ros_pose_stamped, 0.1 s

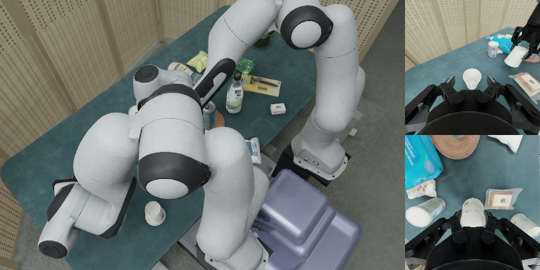R 419 181 116, -1 7 -100, -93 37 4, 57. L 451 448 139, 62 -54 -57, -66 -75 0, 85. Camera -111 491 1121, 35 -38 -86, -72 -70 1
right_pose: {position: {x: 0.4194, y: 0.1811, z: 0.1164}, orientation: {x: -0.562, y: 0.826, z: 0.032, w: 0.016}}
right_gripper: {position: 0.0575}
left_pose: {position: {x: 0.4507, y: 0.4481, z: 0.1393}, orientation: {x: 0.831, y: -0.312, z: 0.432, w: 0.161}}
left_gripper: {position: 0.0848}

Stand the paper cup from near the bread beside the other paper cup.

right_pose: {position: {x: 0.4261, y: 0.1506, z: 0.1586}, orientation: {x: -0.572, y: 0.817, z: 0.075, w: 0.029}}
right_gripper: {position: 0.0576}
left_pose: {position: {x: 0.4507, y: 0.4482, z: 0.1393}, orientation: {x: 0.831, y: -0.311, z: 0.432, w: 0.162}}
left_gripper: {position: 0.0850}
